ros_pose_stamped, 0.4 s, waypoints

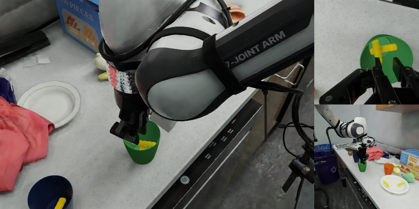R 555 126 74, 2 0 -100, 1 100 0, 24. Camera 338 438 612, 31 -57 -76, -88 -48 0
pose: {position: {x: 0.5552, y: 0.1260, z: 0.0742}, orientation: {x: 0.003, y: 1.000, z: 0.000, w: 0.011}}
gripper: {position: 0.0243}

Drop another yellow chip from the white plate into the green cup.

pose: {position: {x: 0.5623, y: 0.0583, z: 0.1370}, orientation: {x: 0.022, y: 1.000, z: -0.002, w: 0.000}}
gripper: {position: 0.0235}
